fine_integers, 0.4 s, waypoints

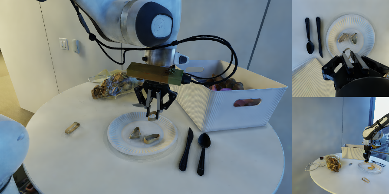R 379 -206 60, -4 2 -100, -8 100 3, 28. Camera -62 -355 346, 83 33 -44, 39 -92 4
37919,-20617,5959,1324,-30993,-367,2825

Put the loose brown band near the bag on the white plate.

37303,-20695,3566,600,-31390,16,0
